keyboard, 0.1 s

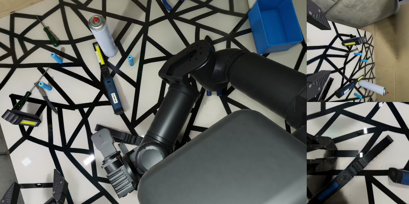R -77 805 -73, 0 100 -1, 85 1 53, 21. L -326 652 -86, -25 59 77, 95 1 30, 108. Camera 819, 0 98 18, 100 0 0

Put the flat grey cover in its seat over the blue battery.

R> d1 s2 q1 x2
